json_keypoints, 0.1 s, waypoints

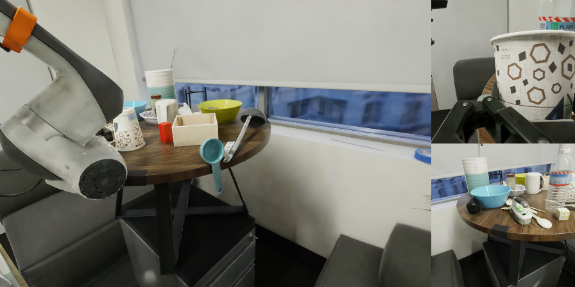R 307 56 65, 29 96 -3, 96 -29 -1, 73. Camera 72 -587 246, 74 55 -37, 58 -81 -5
{"arm": {"points": [271.9, -58.7, 69.3, 262.2, 69.5, 65.8, 350.8, 42.8, 64.8]}}

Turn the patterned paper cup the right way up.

{"arm": {"points": [271.8, -76.0, 61.6, 260.6, 52.3, 57.6, 350.4, 26.0, 57.1]}}
